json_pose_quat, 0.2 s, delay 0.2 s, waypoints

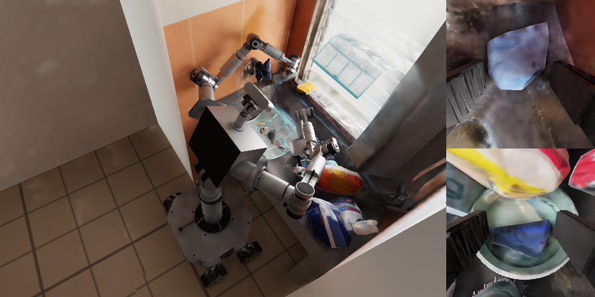R 354 -183 53, -13 -69 -72, -98 19 0, 72. L 580 384 134, 32 49 -81, 94 -29 19, 69. Camera -468 -623 1440, 28 47 -84, 86 -51 0
{"right": {"position": [0.354, -0.183, 0.053], "rotation": [0.291, 0.590, -0.714, 0.240], "gripper": 0.072}, "left": {"position": [0.580, 0.384, 0.134], "rotation": [0.099, -0.748, -0.588, -0.291], "gripper": 0.069}}

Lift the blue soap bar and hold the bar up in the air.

{"right": {"position": [0.353, -0.183, 0.055], "rotation": [0.288, 0.592, -0.712, 0.243]}, "left": {"position": [0.580, 0.386, 0.129], "rotation": [0.103, -0.747, -0.589, -0.291]}}
